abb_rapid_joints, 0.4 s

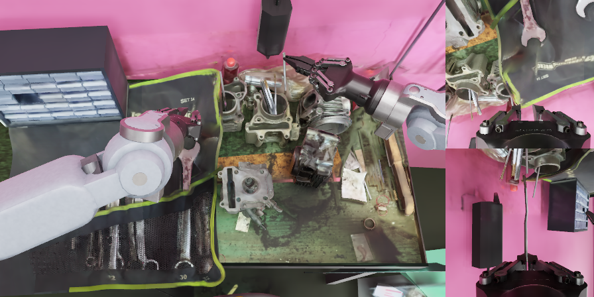R joints -123 -33 58 103 -85 -37 17, 565 -118 281, 60 80 -9, -80 60 0, 3. L joints -14 -37 50 -126 60 -29 64, 506 82 203, 65 -23 -72, 34 94 0, 20. Camera 114 51 918, 39 -3 -92, -9 -100 0
T_ROB_R: MoveAbsJ [-122.5,-33.2,57.6,102.7,-85.3,-36.6,17.2], vmax, fine, tool0;
T_ROB_R: g_MoveTo 2.9;
T_ROB_L: MoveAbsJ [-14.3,-36.8,49.5,-125.6,59.6,-29.0,63.9], vmax, fine, tool0;
T_ROB_L: g_MoveTo 19.8;

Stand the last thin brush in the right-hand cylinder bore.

T_ROB_R: MoveAbsJ [-138.6,-38.1,65.0,93.7,-88.0,-41.6,16.9], vmax, fine, tool0;
T_ROB_R: g_MoveTo 0.0;
T_ROB_L: g_MoveTo 19.9;
